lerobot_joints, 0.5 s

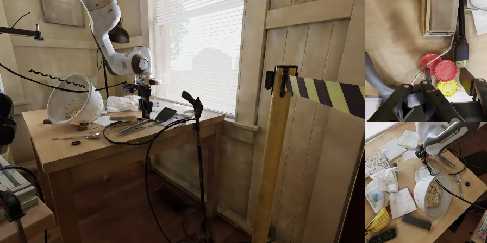R joints -12 47 15 -97 -19 142 37, 667 30 19, 0 0 -100, 38 93 0, 45. Camera -25 -707 283, 78 56 -28, 58 -81 0
{"j1.pos": -11.7, "j2.pos": 47.2, "j3.pos": 15.3, "j4.pos": -97.2, "j5.pos": -19.2, "j6.pos": 142.4, "j7.pos": 36.7, "grip.pos": 51}

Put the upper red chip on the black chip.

{"j1.pos": -11.6, "j2.pos": 47.8, "j3.pos": 15.2, "j4.pos": -96.8, "j5.pos": -19.3, "j6.pos": 142.7, "j7.pos": 36.8, "grip.pos": 47}
